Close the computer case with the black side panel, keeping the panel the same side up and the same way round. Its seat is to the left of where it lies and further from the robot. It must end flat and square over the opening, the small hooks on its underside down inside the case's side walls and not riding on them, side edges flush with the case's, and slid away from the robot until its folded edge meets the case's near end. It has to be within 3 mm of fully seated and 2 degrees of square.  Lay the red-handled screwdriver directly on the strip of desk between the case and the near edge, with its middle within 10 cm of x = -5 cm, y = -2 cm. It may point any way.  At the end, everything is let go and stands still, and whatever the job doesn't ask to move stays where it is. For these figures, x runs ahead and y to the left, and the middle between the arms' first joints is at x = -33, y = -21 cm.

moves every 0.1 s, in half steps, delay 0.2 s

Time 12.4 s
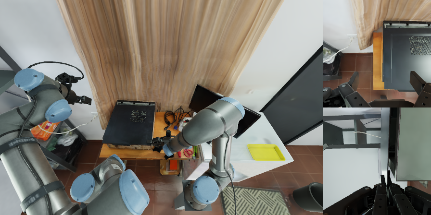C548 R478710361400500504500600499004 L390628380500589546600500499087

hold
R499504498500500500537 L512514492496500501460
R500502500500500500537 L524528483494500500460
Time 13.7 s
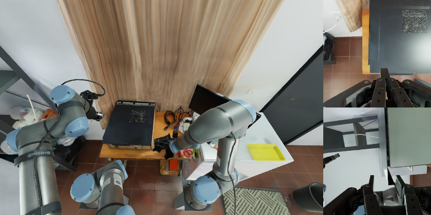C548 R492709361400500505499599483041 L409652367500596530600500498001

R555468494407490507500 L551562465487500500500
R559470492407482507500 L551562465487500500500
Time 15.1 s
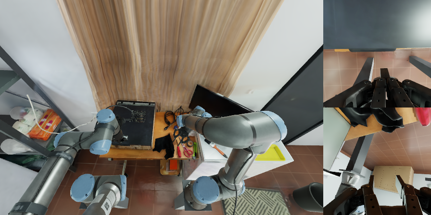C548 R531714359443557441581526446041 L437689348500600505600500496001

R548576511572452458500 L513576495496500499500
R544582510574456468500 L508576499
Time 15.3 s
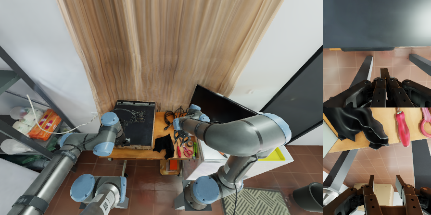C548 R537722360469580449594517471041 L440697347500600502600500496001

R539584510572460475500 L505574502
R527572505556472485500 L503562503
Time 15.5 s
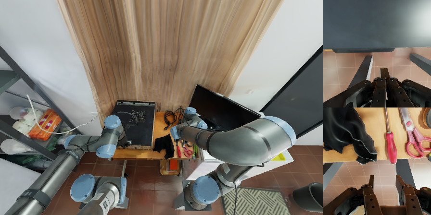C548 R541729361487593466599510489041 L441704347500600501600500496001

R516556503542480492500 L501554504
R507530502520492497500 L501530502
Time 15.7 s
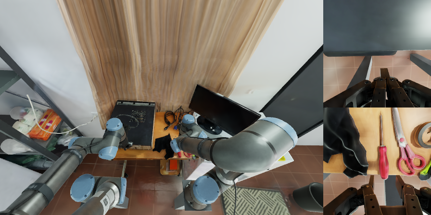C548 R545737362497599487600503503041 L441711347500600500600500496001

R504514499506496498500 L500514500
hold
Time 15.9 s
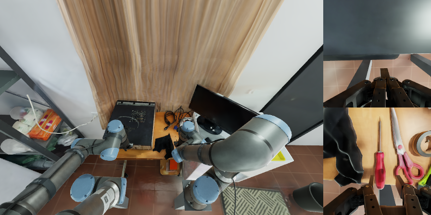C548 R546741362499600499600501508041 L441715347500600500600500496001

hold
hold
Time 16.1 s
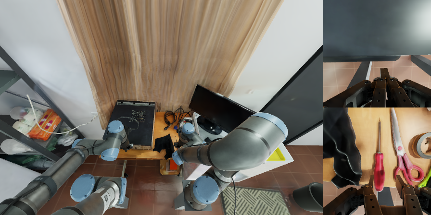C548 R546742362500600500600500509041 L441716347500600500600500496001

hold
R495516498 L501500515
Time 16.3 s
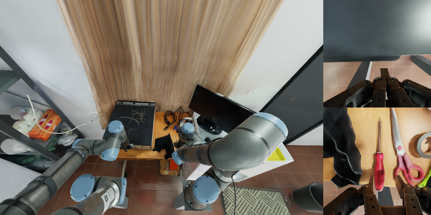C548 R546742362500600500600500509041 L441716347500600500600500496001

R489530493 L502500531
R486544490 L501500540
R489544491 L502500535
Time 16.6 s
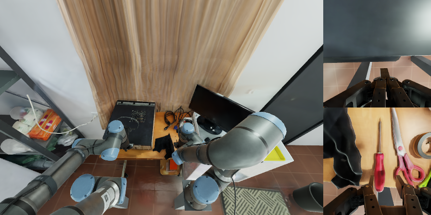C548 R546743362500600500600500509041 L441716348500600500600500496001

R494542494 L500500532
R496536495 L500498532
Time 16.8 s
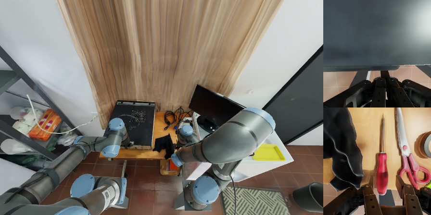C548 R545747361500600500600500509041 L442716352500600500600500496001

R499532496 L500498532
R499528498 L500498532
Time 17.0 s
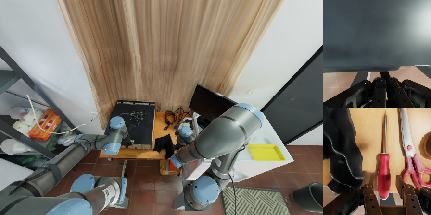C548 R544751361500600500600500509041 L442716355500600500600500496001

R501518497 L501500527
R501508497 L502500523
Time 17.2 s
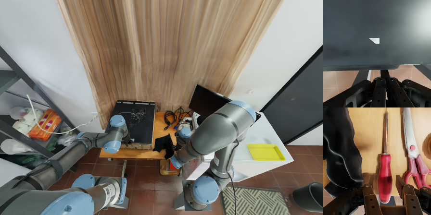C548 R544753361500600500600500509041 L442716357500600500600500496001

L500500517
L501498515
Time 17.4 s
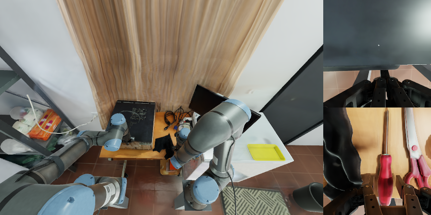C548 R544755361500600500600500509041 L442716360500600500600500496001

L501500508
L500498506
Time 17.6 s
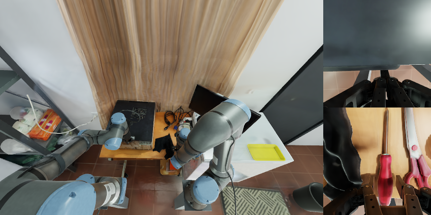C548 R544755361500600500600500509041 L442716361500600500600500496001

L499498504
L499498504
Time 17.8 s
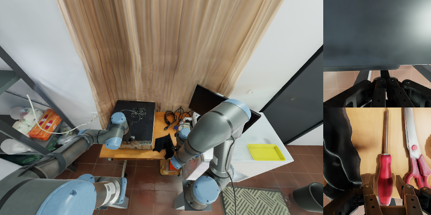C548 R544755360500600500600500509041 L442716361500600499600500496001

L499498504
L499498504
L499498504
L499498504
R500498500500502500460 L499488485
R500498500500502500460 L498478469
